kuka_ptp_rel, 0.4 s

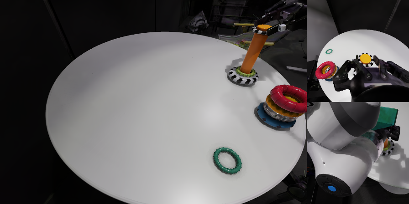R joints -6 17 -15 -122 72 108 47, 579 7 188, 28 82 -50, 94 -34 -3, 61. Camera 282 515 359, 63 -28 -72, -42 -91 -1

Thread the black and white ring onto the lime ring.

PTP_REL {A1 -0.27, A2 7.73, A3 0.64, A4 1.75, A5 3.63, A6 0.85, A7 -6.07}
GRIP(45.0)
